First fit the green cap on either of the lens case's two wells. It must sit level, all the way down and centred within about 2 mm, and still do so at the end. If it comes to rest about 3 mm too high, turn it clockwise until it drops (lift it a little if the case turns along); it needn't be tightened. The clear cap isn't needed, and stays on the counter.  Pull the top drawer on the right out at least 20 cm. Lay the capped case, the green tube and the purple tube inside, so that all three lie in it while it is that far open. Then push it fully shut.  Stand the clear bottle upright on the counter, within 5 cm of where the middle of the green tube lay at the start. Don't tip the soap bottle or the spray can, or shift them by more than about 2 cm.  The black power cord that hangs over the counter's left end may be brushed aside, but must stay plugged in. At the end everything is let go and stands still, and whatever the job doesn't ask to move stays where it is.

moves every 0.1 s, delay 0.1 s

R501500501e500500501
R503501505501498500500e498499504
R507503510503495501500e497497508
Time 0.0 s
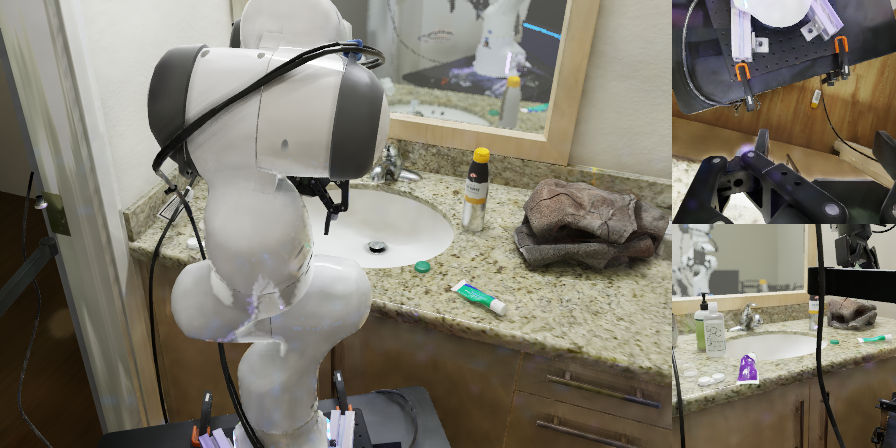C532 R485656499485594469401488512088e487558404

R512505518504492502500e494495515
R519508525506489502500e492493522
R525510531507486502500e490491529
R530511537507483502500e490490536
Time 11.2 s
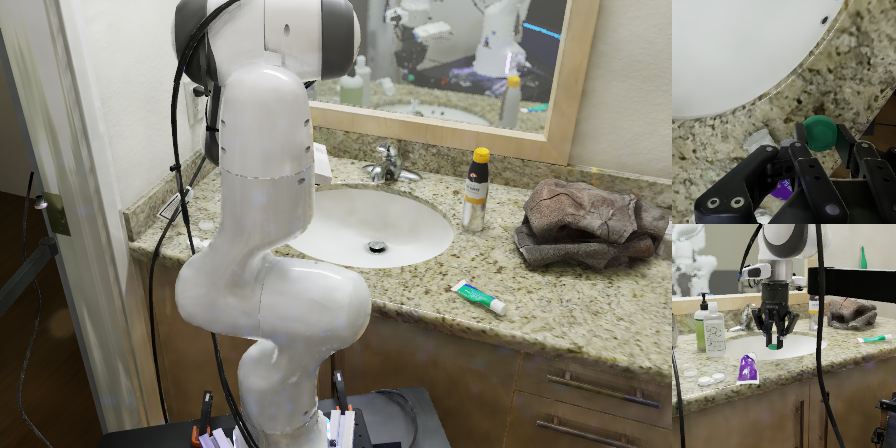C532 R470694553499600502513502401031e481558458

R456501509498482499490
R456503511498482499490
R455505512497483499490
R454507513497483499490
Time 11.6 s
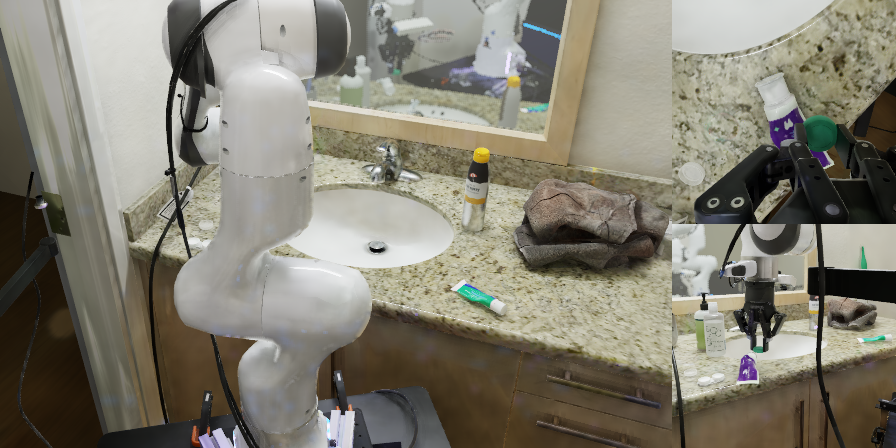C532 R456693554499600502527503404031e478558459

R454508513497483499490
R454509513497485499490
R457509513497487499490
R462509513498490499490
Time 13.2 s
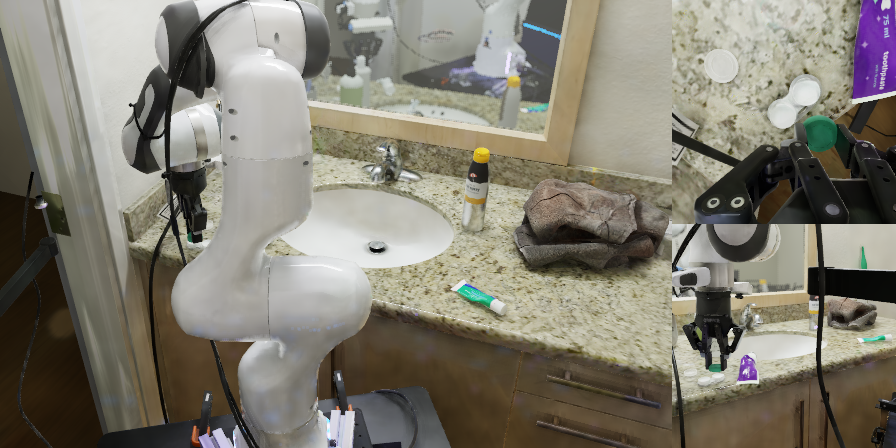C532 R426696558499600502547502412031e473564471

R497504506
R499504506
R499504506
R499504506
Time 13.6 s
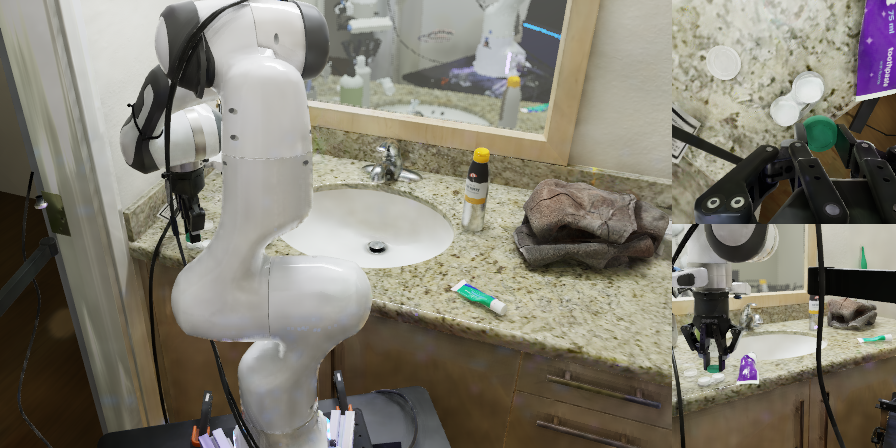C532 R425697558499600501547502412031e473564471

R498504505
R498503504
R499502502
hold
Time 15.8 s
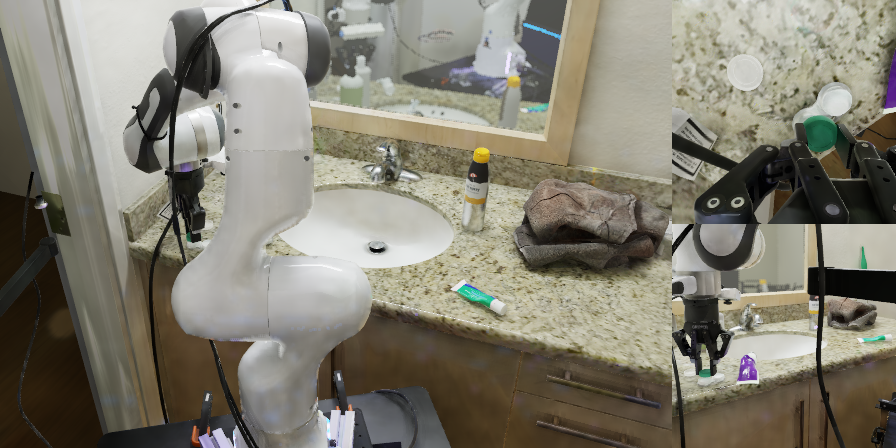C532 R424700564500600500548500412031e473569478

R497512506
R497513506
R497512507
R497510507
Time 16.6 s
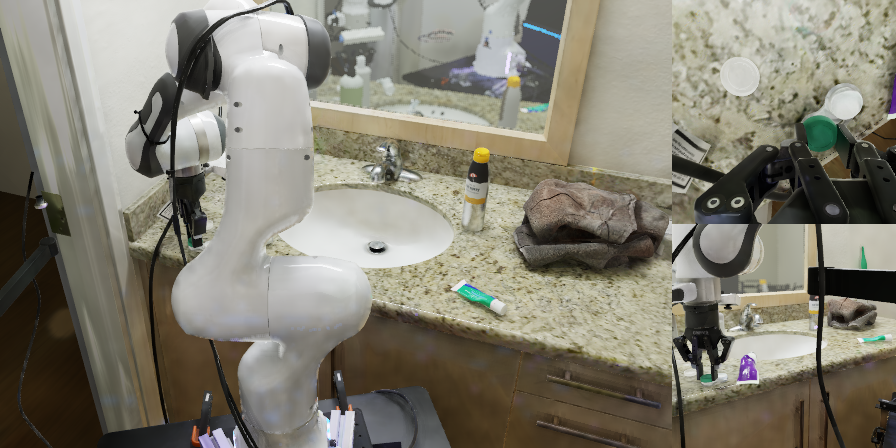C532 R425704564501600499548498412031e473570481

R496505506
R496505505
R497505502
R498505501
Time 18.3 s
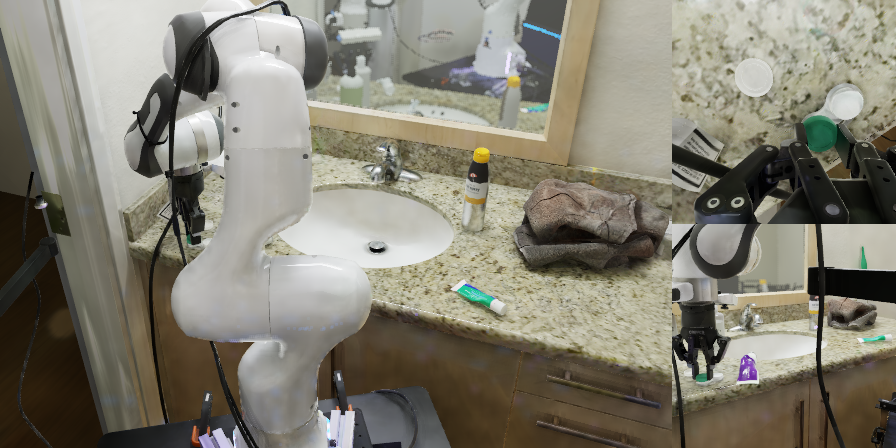C532 R423703567500600501548501412031e472571481

R501482494498520500490
R502484492498540500490
R502484491498555500490
R502484491498562501490
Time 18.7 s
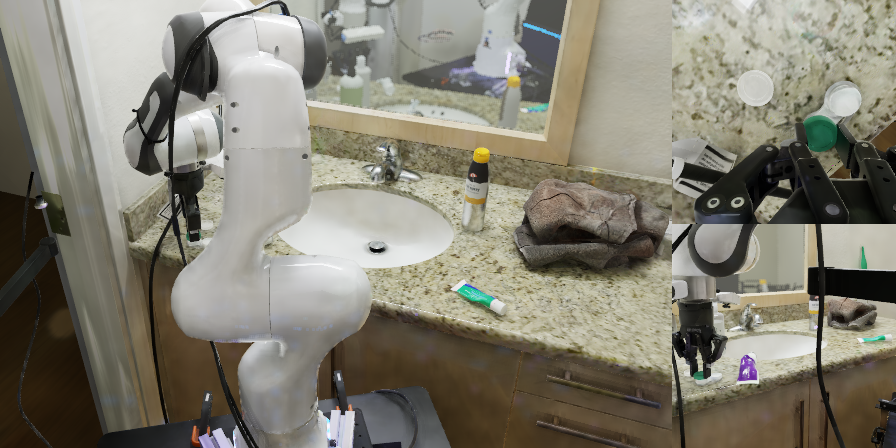C532 R423702568500600502534502406031e472571481

R501488491498545501490
R501491492498527501490
R502493492499513501490
R502495493499507501490
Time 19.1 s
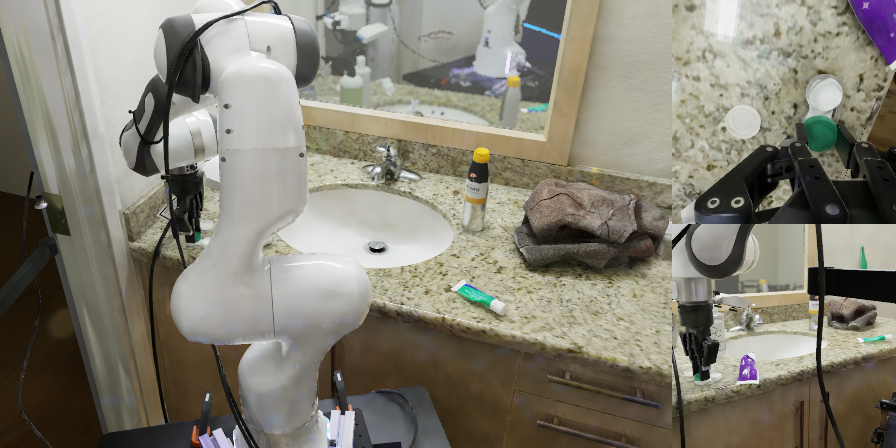C532 R423703568501600501485501401031e469571481

R501498493499504501490
R500499492499502502490
R500500493
R500503493
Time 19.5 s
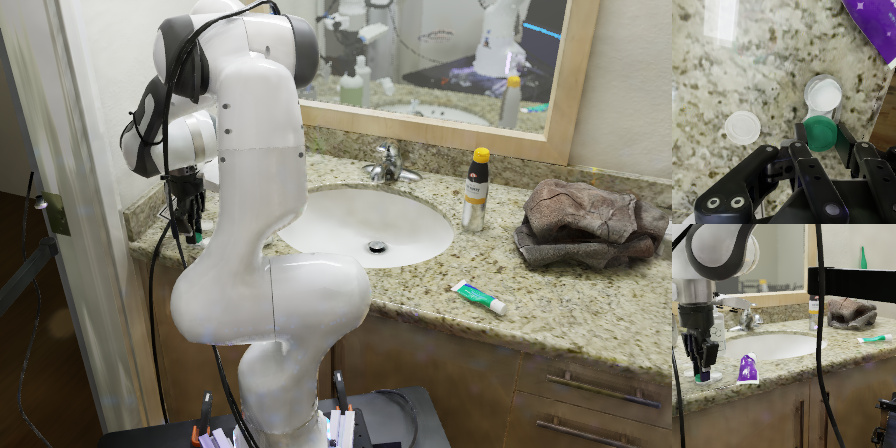C532 R423704568501600501481501402031e469571481

R500505493
R500505492
R500505492
R500505492
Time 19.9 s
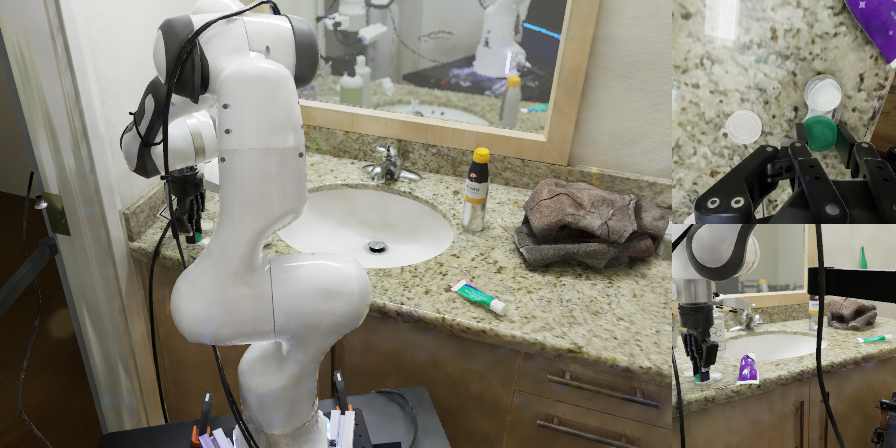C532 R423704568501600502481502402031e469571481

R500505492
R500505492
R500505491
R500505491
R500505491
R500505491
R500505491
R500505491
R500505491
R500505491
R500491494
R500478497
R500478497
R500479496
R501481493497521501490
R502483491497541501490
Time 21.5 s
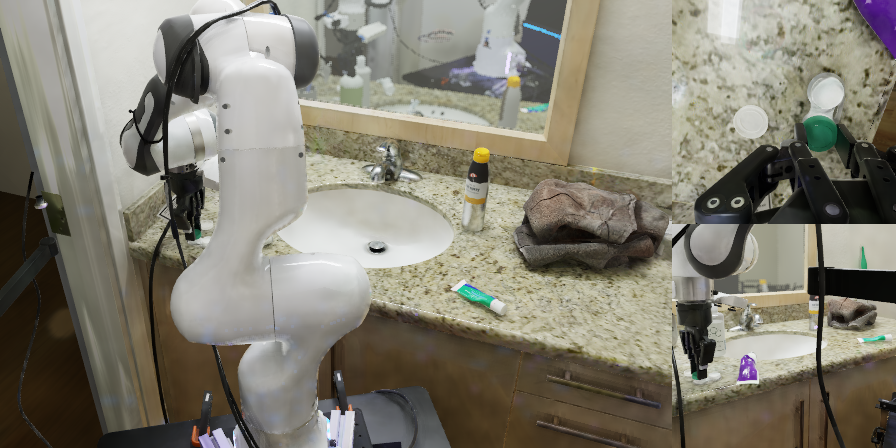C532 R423702569500600502479502402031e469571481

R503485492498556500490
R502487492498562500490
R501489491498545500490
R501490491498527500490
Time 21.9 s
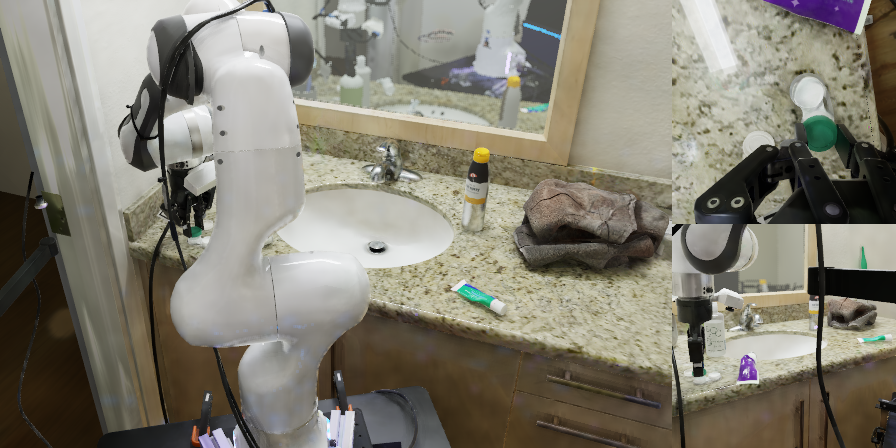C532 R423701570500600502434501425031e467570479

R502490491498513500490
R503490492498507500490
R503490492498504501490
R502490492498502501490
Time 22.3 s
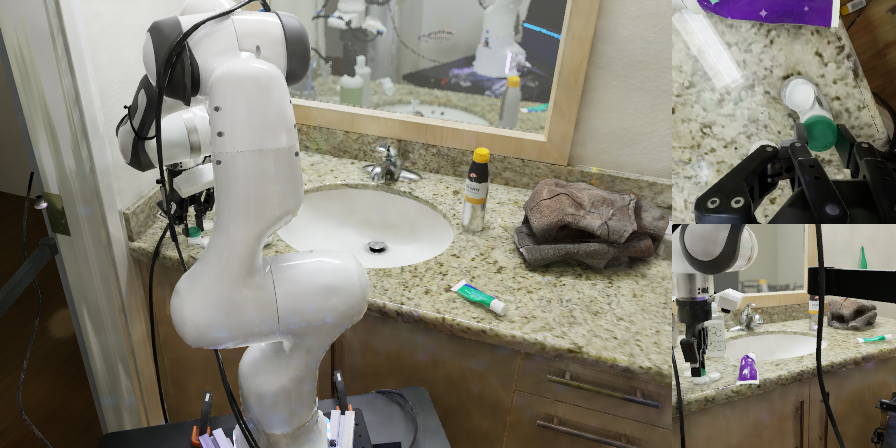C532 R423701569500600502423501436031e466570479

R502491492
R502493493
R502497494
R501500495
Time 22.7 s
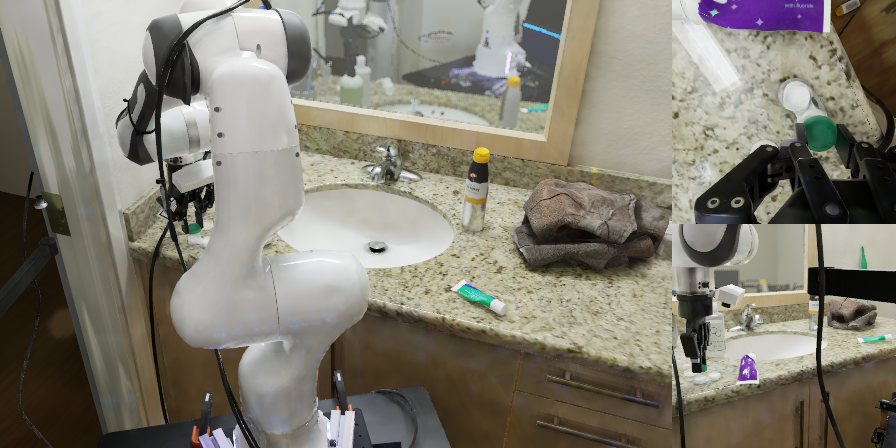C532 R423698569500600501421500438031e467569477

R501502497
R500502499
hold
R499501502
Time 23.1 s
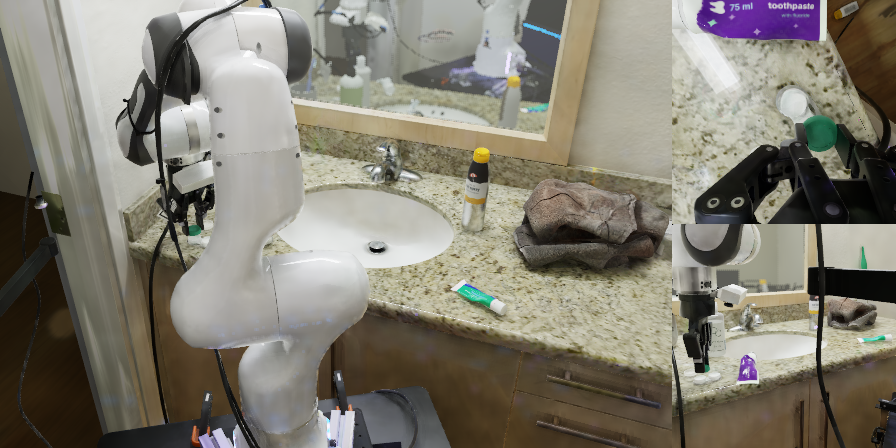C532 R424698567500600500421500438031e467568476

R499500502
R499500503
R499500503
R499500503
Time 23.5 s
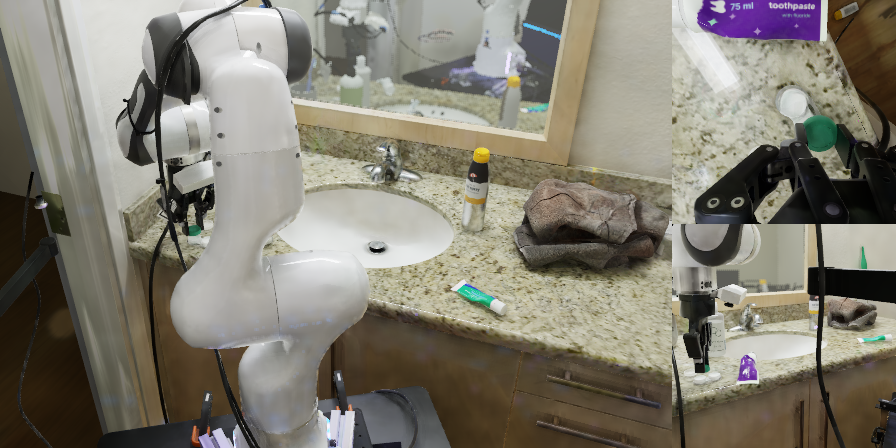C532 R424698567500600500422500437031e467568477

R499500503
R499500503
R498505505
R497509507
R497510508
R498514507
R498516507
R498515507
R498515507
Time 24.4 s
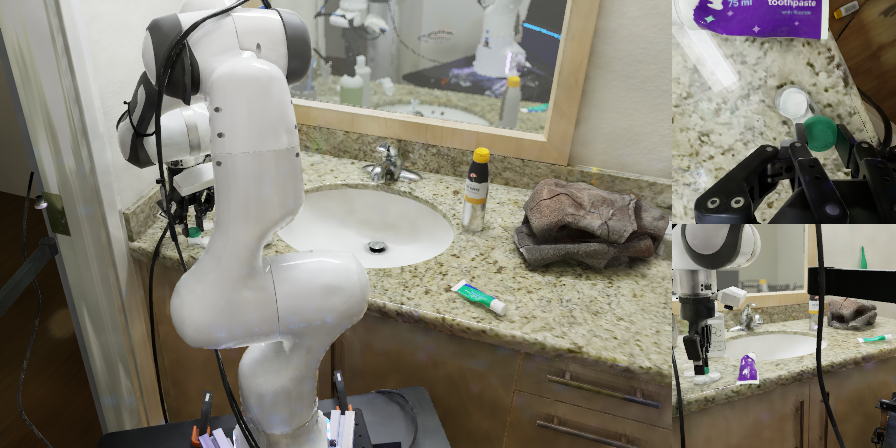C532 R423700567499600500422500437031e467569477

R498515507
R499516507
R499515507
R499513507
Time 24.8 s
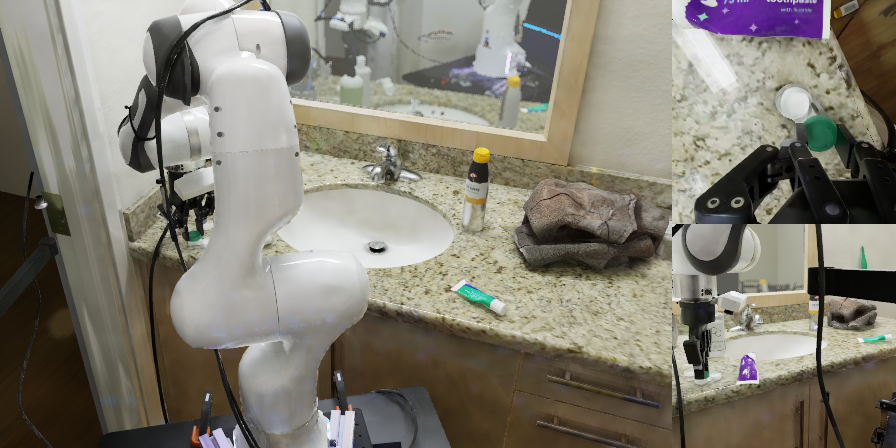C532 R423702567499600500422499437031e466570479

R499510507
R499508507
R499506507
R499506506
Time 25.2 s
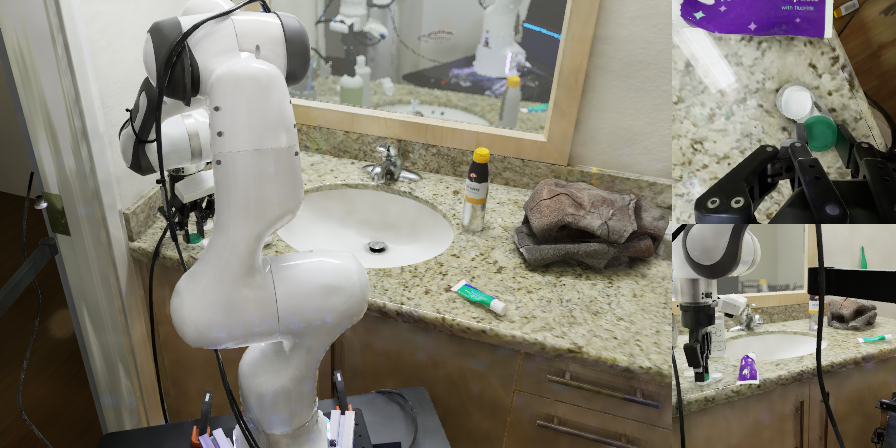C532 R423704567499600500422499438031e466571479

R499505505
R500503503
R500503501
R501503500
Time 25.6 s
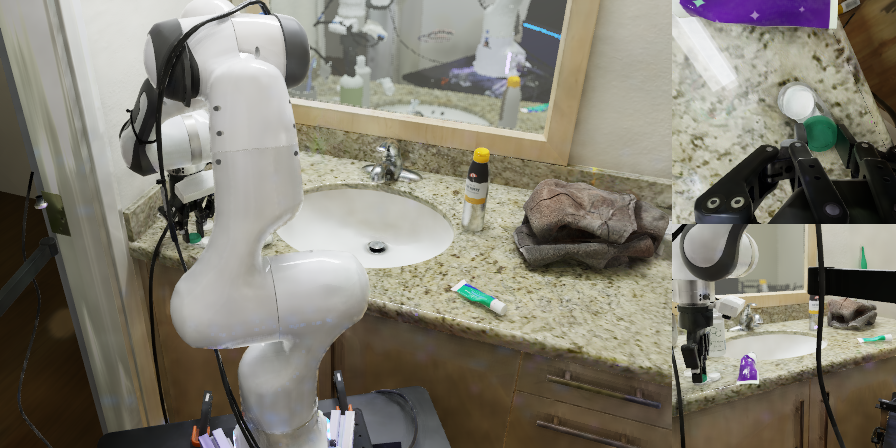C532 R423705569499600500422499438031e466572481

R501503499
R501503499
R501502499
R501502499
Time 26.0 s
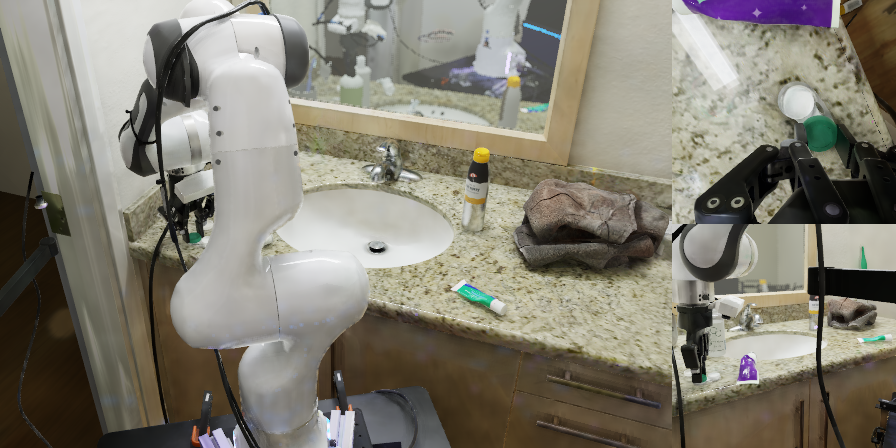C532 R423705569499600501422500437031e466572481

R501502499
R501502499
R501502499
R501502499
R501500499499501499514
R500497499499500499514
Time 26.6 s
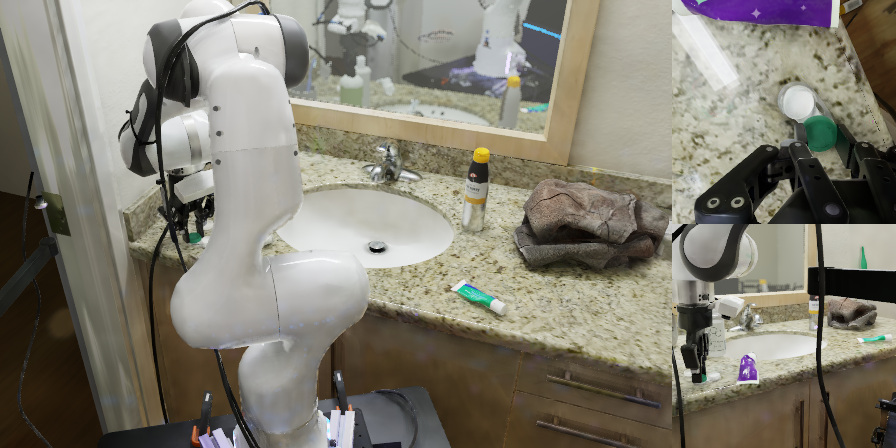C532 R423705569499600501422500437031e466572481

R500491499499500499514
R500484499499500500508
R501468499
R503455496
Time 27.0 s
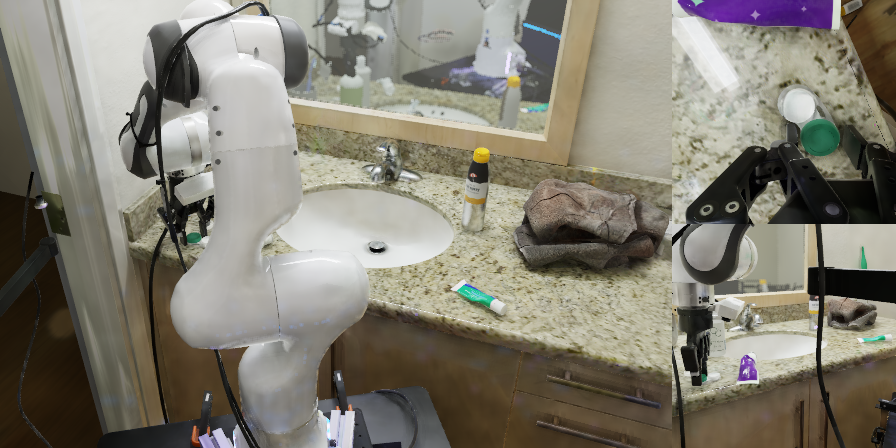C532 R423706569500600500422500437045e465572481

R512452483499506500494
R521452471499511500494
R528455460499517500490
R532458451498520501495
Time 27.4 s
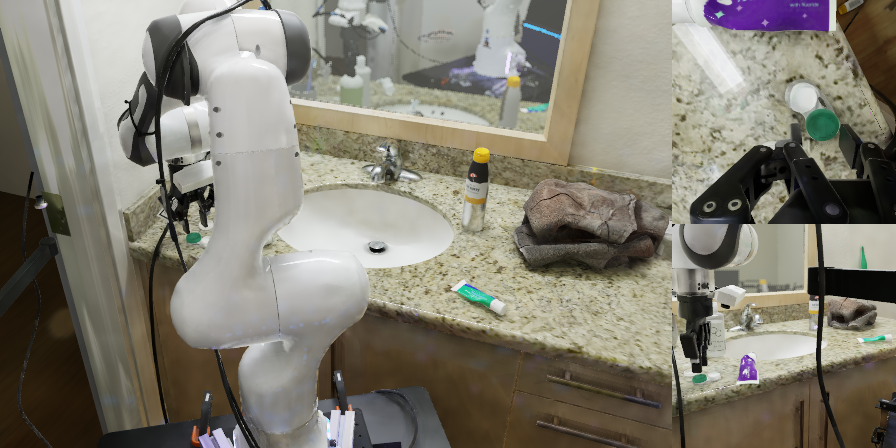C532 R425698569501600502418502442038e467569477

R524465457498515502500
R524464455498516502500
R525463453498518502500
R531453447498521502500
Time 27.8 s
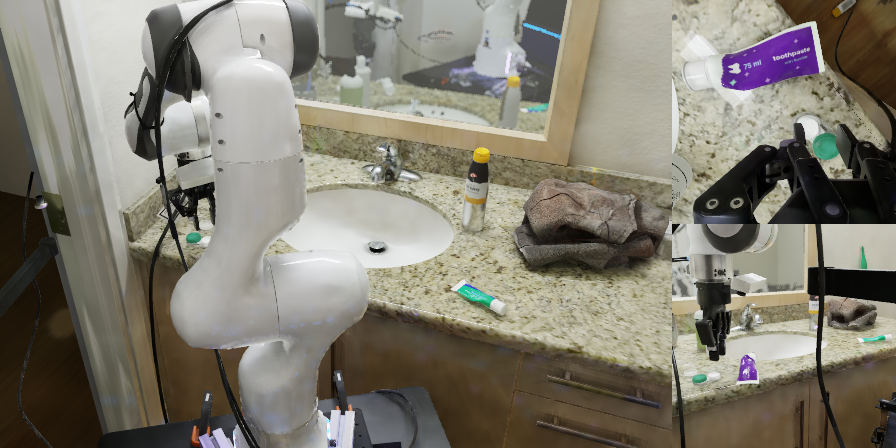C532 R432692561502600501410502456033e470562467

R535444442499522502500
R527451451499516502500
R518463461500510502500
R508477471499505502500
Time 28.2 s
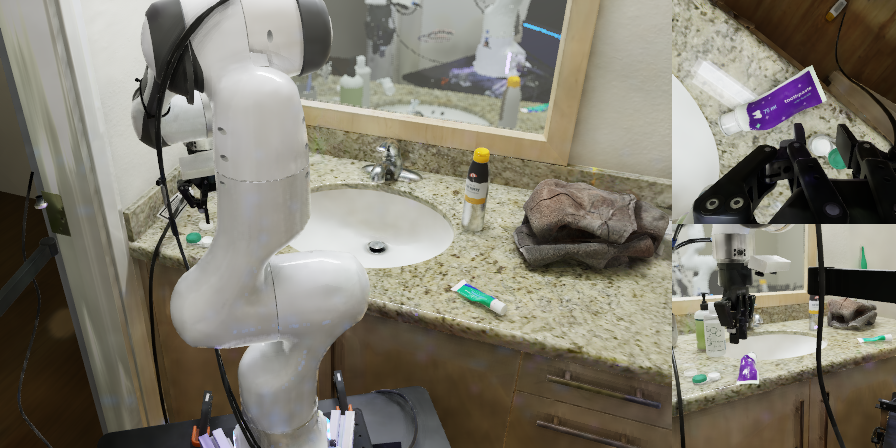C532 R440683553502600501404502472033e473557455

R503487477498503502500
R501491482498502503500
R501490484498501503500
R501489487
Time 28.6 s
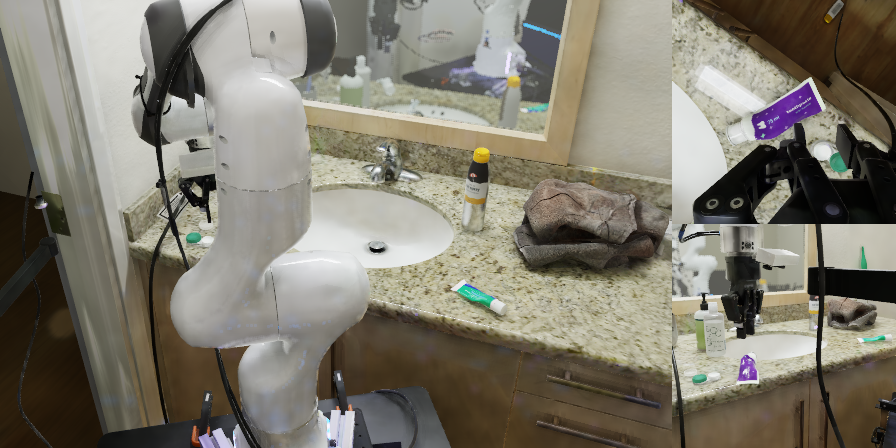C532 R442679549501600501403501477033e475556449

R501490490
R501493494
R500497497
hold
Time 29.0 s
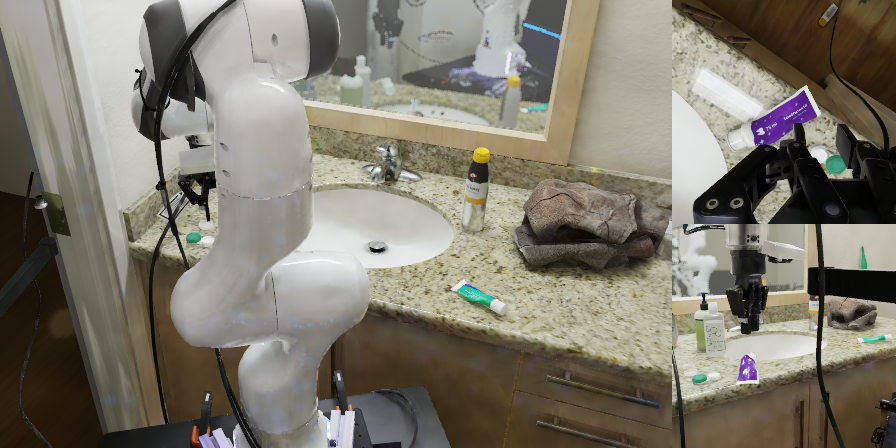C532 R442677546500600500403500477033e476555445

R499502502
R499503503
R499502503
R499502503
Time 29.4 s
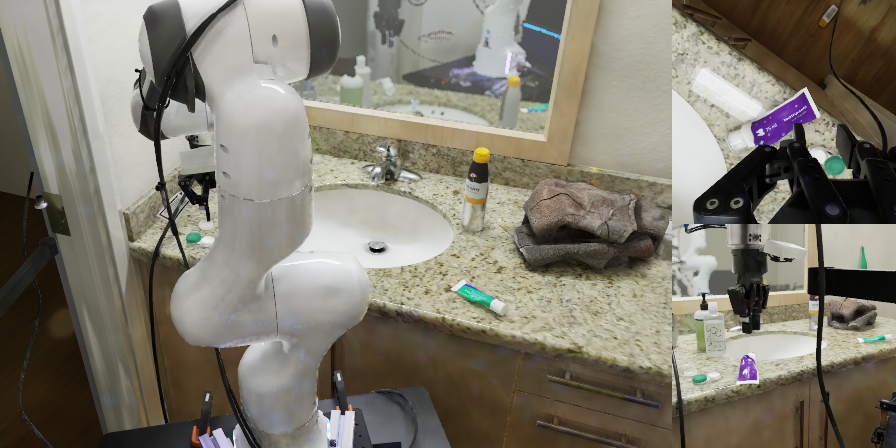C532 R442676545500600500403500476033e476555444

R499502503
R499502503
R499502503
R499502503
R499501504
R499500504
R499499504
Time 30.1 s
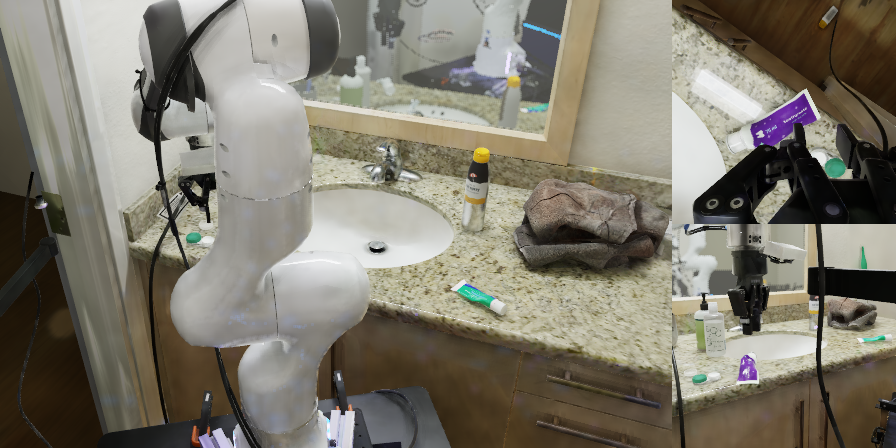C532 R442677545500600500403500476033e476555445

R499499503
hold
hold
hold
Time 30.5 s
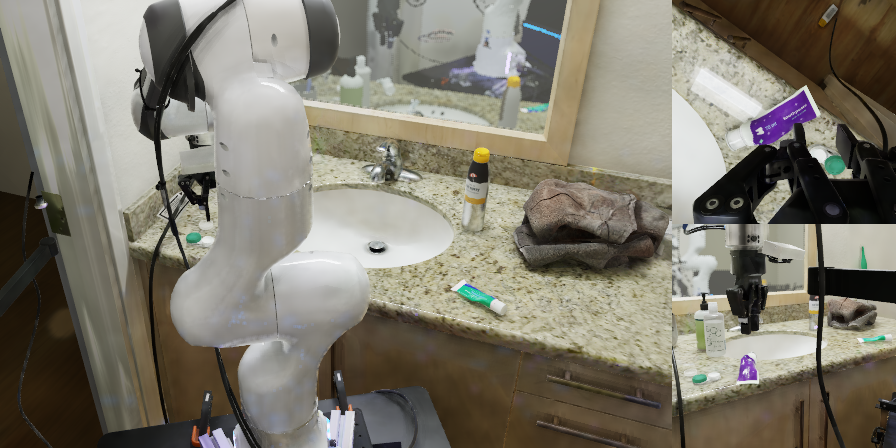C532 R442677546500600500403500476033e476555446

hold
R502501500500501500500e500500500
R509502502499503501500e501500502
R520503505499506502500e503500503
R533505509498510504500e504501506
R547507511497514505500e507501508
R560509513497517507500e509501510
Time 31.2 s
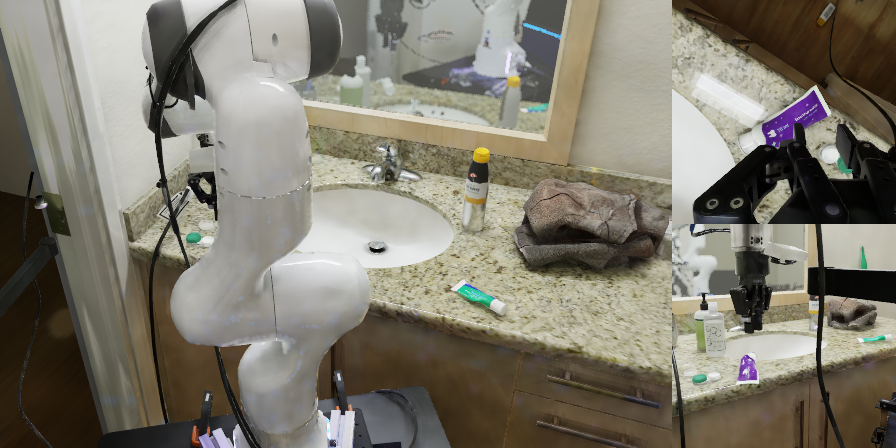C532 R448677548497600499402497483033e477555447

R571510513497520509500e511502511
R580511511498523510500e514502512
R589511509498526511500e516503512
R597511504500529512500e519503511
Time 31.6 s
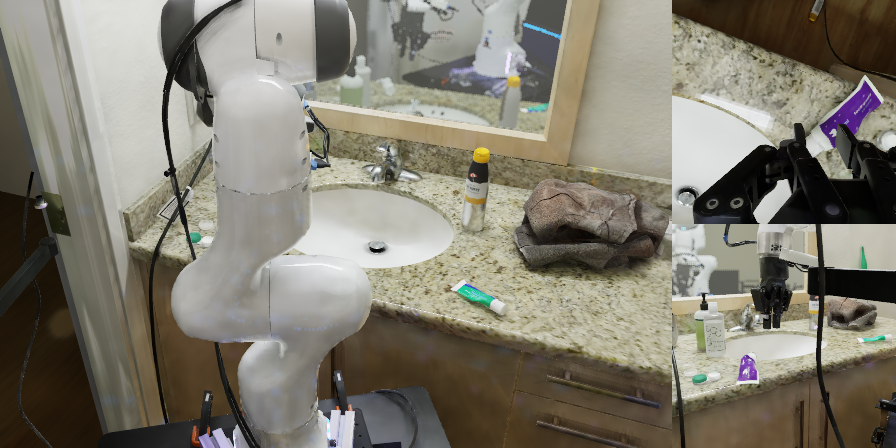C532 R470680551488599497401488505033e480555449

R603512499501531513500e522503510
R609512492503533513500e525504509
R614512484504534513500e529504506
R618511475506536513500e532504503
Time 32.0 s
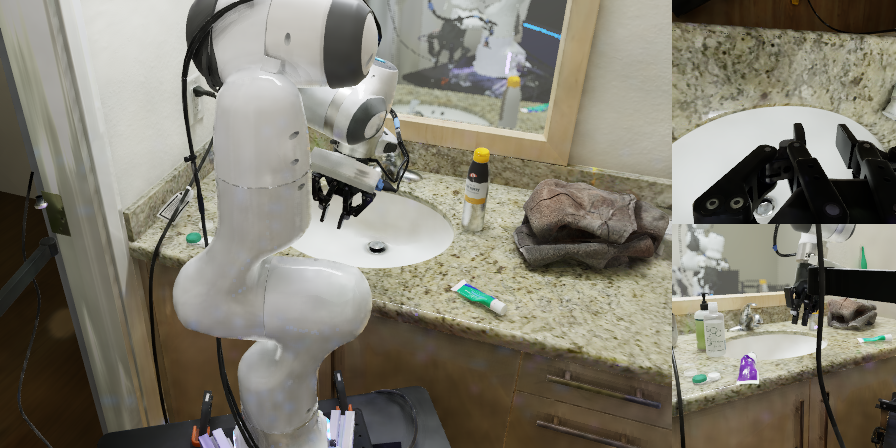C532 R503683551474596504411474536033e487556452

R620511466508537512500e535505499
R620511456509539512500e537505494
R620510445511540511500e538505489
R620510434512541509500e538506484
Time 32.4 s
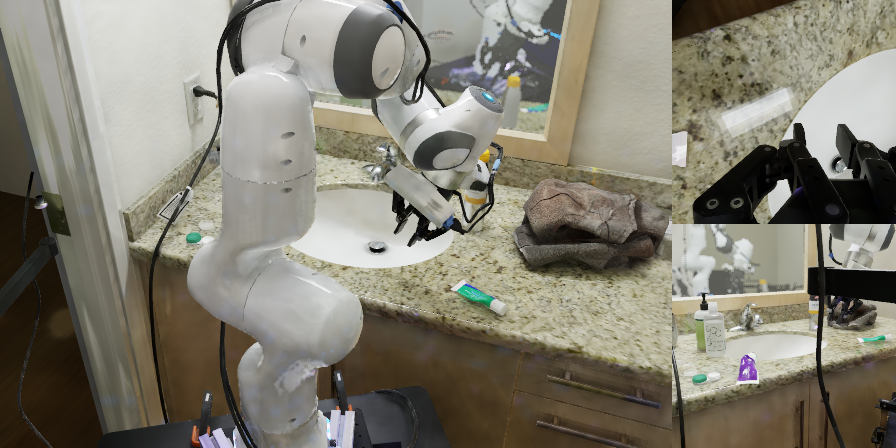C532 R535686542467592520430462561033e495557452

R616509424512541507500e536506480
R605509417512540505500e532506477
R594508414512538503500e528506475
R584507410511537502500e525505473
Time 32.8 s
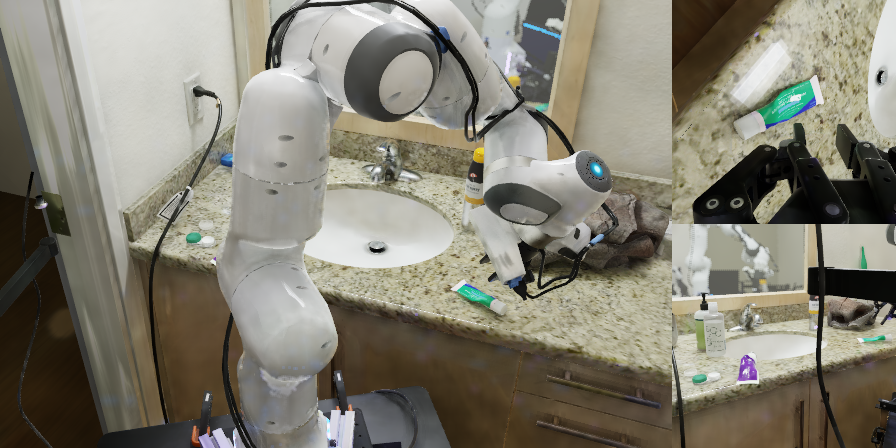C532 R577689515476584549470446579033e507559445

R574507407510535500500e521505471
R564507406509533499500e518505470
R554506408509531499500e514505471
R545506412507529498500e511505472
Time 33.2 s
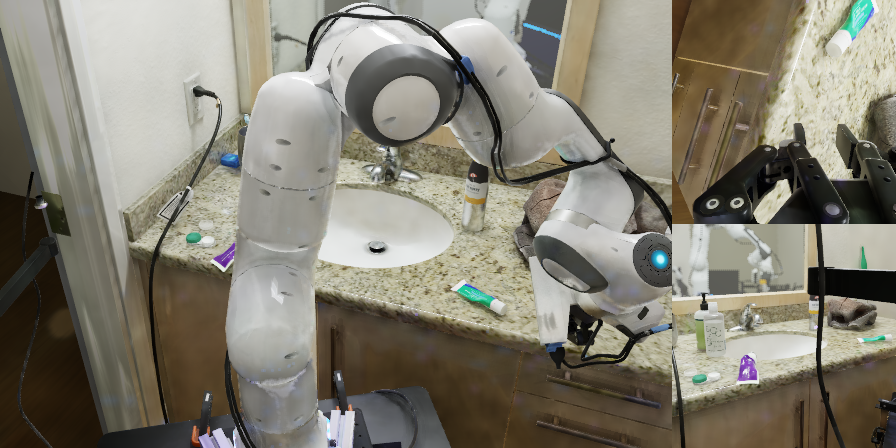C532 R598690489494578562497437578033e514560437

R535506419506526498500e509504475
R527506429505522498500e506504478
R519505441503518498500e504503482
R513505456502514499500e503502486
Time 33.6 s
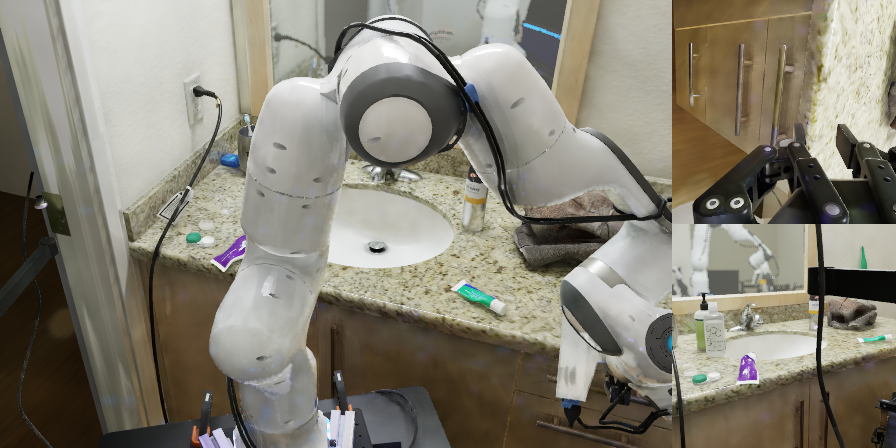C532 R612691461515572567517431570033e517562428

R507504472501509500500e501501492
R503503487500505500500e501501496
R501503497
R499502501
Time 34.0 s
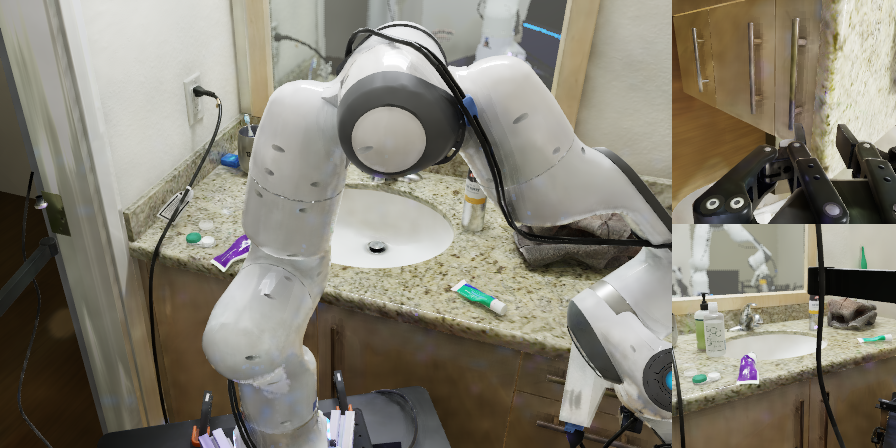C532 R615691449524570567524429566033e517562424

R499503501
R499503499
R499503498
R499503498
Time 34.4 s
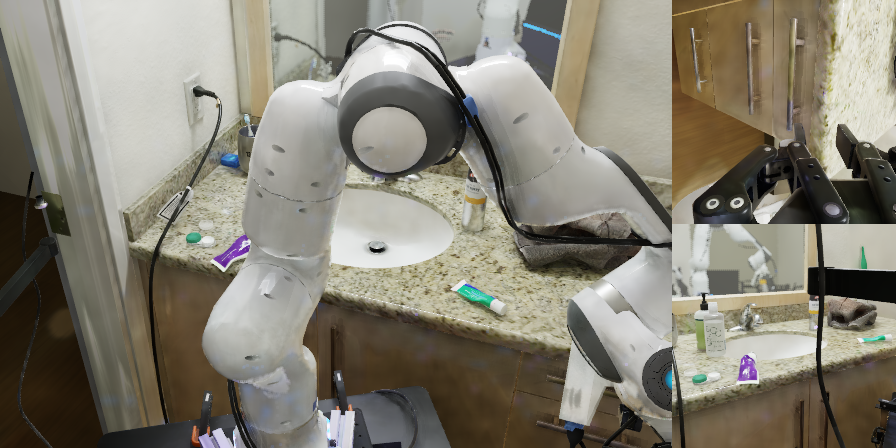C532 R615691450524570567524428566033e517562424

R498503499
R498502499
R498501500
R498501500
